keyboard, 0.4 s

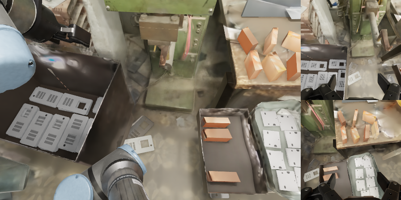R 474 360 253, 9 90 42, 98 -2 -19, 88. L -233 335 363, 10 87 47, 98 0 -21, 88. Camera 762, -6 88 47, 100 7 0

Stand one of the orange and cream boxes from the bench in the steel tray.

R> a2 f77 w79 k8 q2 j1 x10
